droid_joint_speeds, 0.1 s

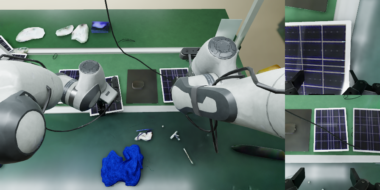R joints 19 7 -11 -132 -2 160 9, 608 -209 219, 37 -1 -93, 0 -100 1, 88. L joints 0 40 -9 -110 22 156 53, 646 181 17, 14 3 -99, -97 -18 -14, 88. Camera 115 -12 877, 57 -1 -82, -1 -100 0

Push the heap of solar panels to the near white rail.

[0.00, 0.00, 0.00, 0.00, 0.00, 0.00, 0.00, 0.00, 0.06, 0.06, -0.05, 0.11, -0.01, -0.04, 0.13, 0.01]
